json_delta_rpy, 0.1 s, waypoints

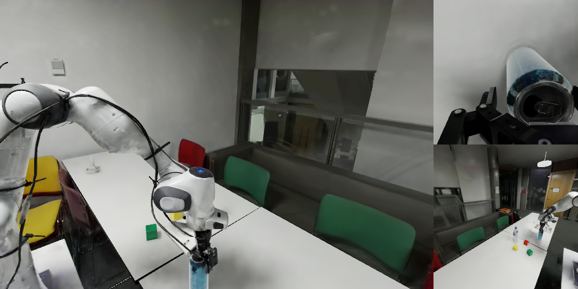R 463 -305 132, 0 1 -100, 0 100 1, 88. Camera 94 -772 751, 64 70 -31, 74 -67 3

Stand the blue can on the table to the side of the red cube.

{"arm": {"position": {"x": -2.9, "y": 1.5, "z": -1.2}, "rotation": {"roll": 0.1, "pitch": 0.0, "yaw": 0.1}}}
